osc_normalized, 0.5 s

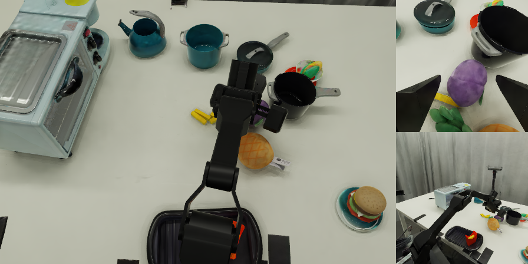R 643 5 65, 63 -20 -75, -21 -97 8, 86. Camera 149 2 769, 47 15 -87, 30 -95 0

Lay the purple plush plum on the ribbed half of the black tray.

[0.077, -0.036, -0.156, 0.000, 0.000, 0.000, -1.00]
